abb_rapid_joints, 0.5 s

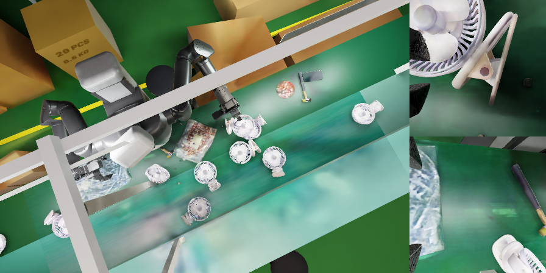R joints 72 -12 -56 -153 12 -10 93, 55 -316 181, 0 35 -94, 100 0 0, 92. L joints 81 25 48 -131 -52 0 -47, 88 568 82, 25 30 -92, -97 2 -25, 28. Camera 278 221 1441, -12 6 -99, 42 91 0
T_ROB_R: MoveAbsJ [71.9,-12.0,-56.1,-153.2,12.3,-10.5,92.7], vmax, fine, tool0;
T_ROB_R: g_MoveTo 92.4;
T_ROB_L: MoveAbsJ [81.5,25.0,48.2,-131.3,-52.0,-0.1,-46.5], vmax, fine, tool0;
T_ROB_L: g_MoveTo 28.1;

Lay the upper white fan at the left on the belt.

T_ROB_L: MoveAbsJ [81.6,24.8,48.8,-131.3,-51.5,-0.7,-46.0], vmax, fine, tool0;
T_ROB_L: g_MoveTo 0.0;
